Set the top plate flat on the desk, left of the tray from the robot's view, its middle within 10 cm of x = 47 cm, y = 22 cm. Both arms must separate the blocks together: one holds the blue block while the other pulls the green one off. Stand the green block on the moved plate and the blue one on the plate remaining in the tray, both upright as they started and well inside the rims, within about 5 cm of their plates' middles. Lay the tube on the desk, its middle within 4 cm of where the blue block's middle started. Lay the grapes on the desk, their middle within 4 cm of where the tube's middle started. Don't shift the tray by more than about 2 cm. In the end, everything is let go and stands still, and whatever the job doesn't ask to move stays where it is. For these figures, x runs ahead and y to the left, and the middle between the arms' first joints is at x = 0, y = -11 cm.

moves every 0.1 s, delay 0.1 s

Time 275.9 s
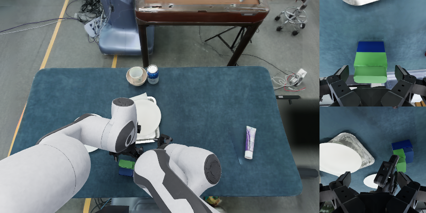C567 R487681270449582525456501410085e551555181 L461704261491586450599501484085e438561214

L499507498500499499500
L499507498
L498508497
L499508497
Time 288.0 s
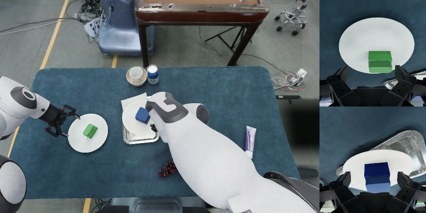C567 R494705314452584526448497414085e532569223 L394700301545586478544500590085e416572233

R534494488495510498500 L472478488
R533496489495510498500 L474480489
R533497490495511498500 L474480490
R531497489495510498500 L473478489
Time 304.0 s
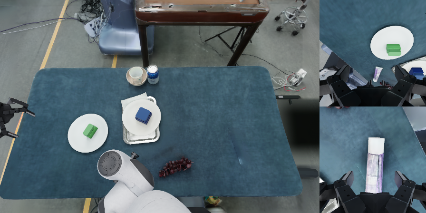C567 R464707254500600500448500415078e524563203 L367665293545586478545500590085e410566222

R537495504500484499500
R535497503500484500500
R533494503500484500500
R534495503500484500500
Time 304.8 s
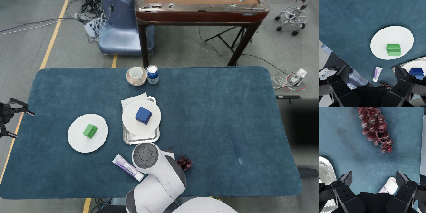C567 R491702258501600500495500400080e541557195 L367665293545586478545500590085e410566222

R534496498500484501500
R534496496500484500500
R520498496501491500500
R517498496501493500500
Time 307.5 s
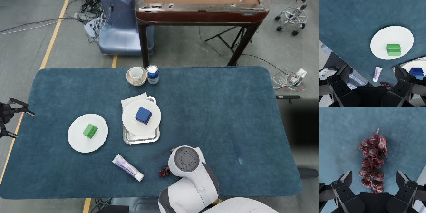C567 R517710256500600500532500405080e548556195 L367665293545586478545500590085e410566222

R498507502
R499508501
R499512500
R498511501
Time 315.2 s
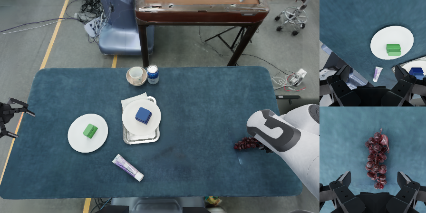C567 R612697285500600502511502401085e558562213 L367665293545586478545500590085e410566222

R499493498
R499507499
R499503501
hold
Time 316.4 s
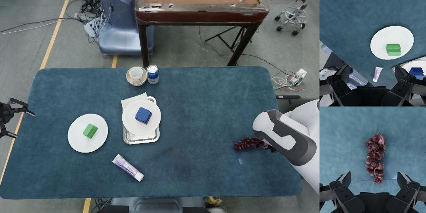C567 R612692285500600500510500401085e560559206 L367665293545586478545500590085e410566222

hold
hold
hold
hold
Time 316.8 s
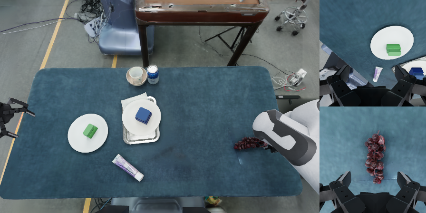C567 R612692285500600500510500401085e560559206 L367665293545586478545500590085e410566222

hold
hold
hold
hold
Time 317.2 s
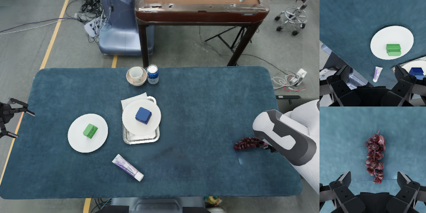C567 R612692285500600500510500401085e560559206 L367665293545586478545500590085e410566222

done
